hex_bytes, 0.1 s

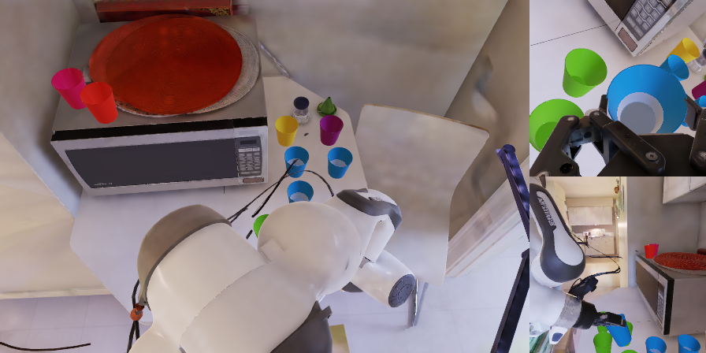R 107 909 465, -39 59 71, 55 -47 69, 76. Camera 1093, 0 84 55, 100 0 0

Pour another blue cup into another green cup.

80080080080080080094C
